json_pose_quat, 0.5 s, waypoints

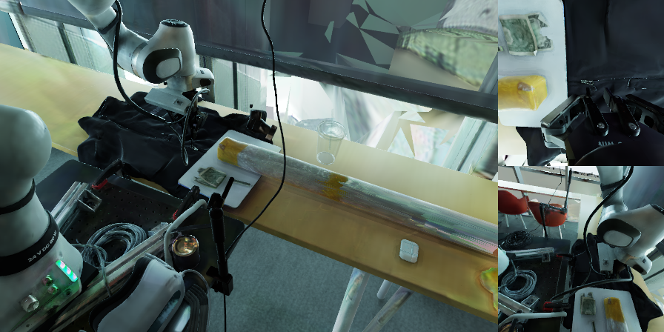R 556 39 71, -1 0 -100, -1 100 0, 31. Camera -152 -544 745, 66 34 -67, 47 -89 0
{"arm": {"position": [0.556, 0.039, 0.071], "rotation": [0.006, 0.005, -1.000, 0.002], "gripper": 0.031}}

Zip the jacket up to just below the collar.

{"arm": {"position": [0.557, 0.037, 0.045], "rotation": [0.003, 0.007, -1.000, 0.001], "gripper": 0.032}}
